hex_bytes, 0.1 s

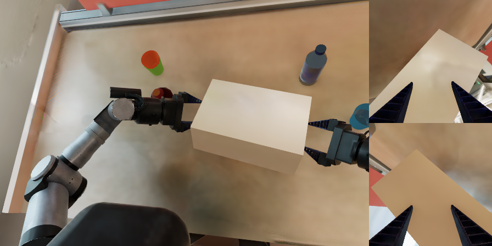R 182 844 211, -67 56 48, -28 41 -87, 71. L -148 846 316, 79 60 13, 26 -52 82, 72. Camera 993, -23 92 31, 97 24 0

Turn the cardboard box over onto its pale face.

7C981C8087DD7DE81A5307FC7DC7C28157EA7DD50D
